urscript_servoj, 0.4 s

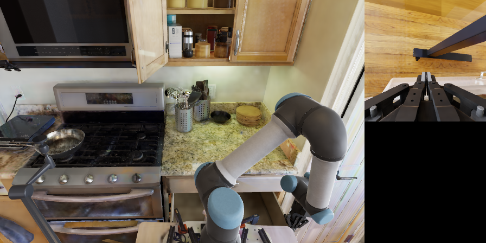R joints -258 -42 119 -147 -105 101, 155 -397 -174, -32 27 -91, -2 96 29, 1. Camera -446 150 820, 86 -1 -52, -1 -100 0
servoj([-4.5037, -0.7347, 2.0705, -2.5603, -1.8341, 1.7589])
rq_move(251)

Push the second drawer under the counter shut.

servoj([-4.4996, -0.6386, 2.0344, -2.6334, -1.8074, 1.7791])
rq_move(255)
